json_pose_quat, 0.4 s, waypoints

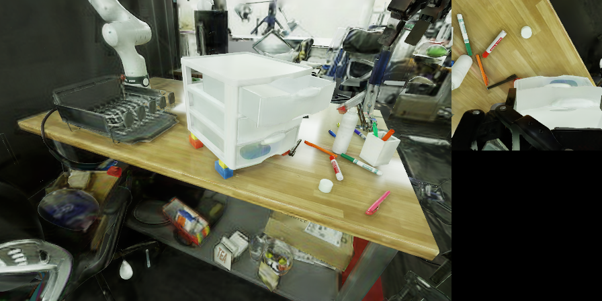R 423 62 392, 22 6 -97, -8 100 4, 84. Camera 177 527 438, 75 -39 -54, -45 -89 2
{"arm": {"position": [0.423, 0.062, 0.392], "rotation": [0.110, -0.037, 0.993, 0.025], "gripper": 0.084}}

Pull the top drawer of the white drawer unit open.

{"arm": {"position": [0.434, 0.100, 0.395], "rotation": [0.175, -0.042, 0.984, 0.007]}}
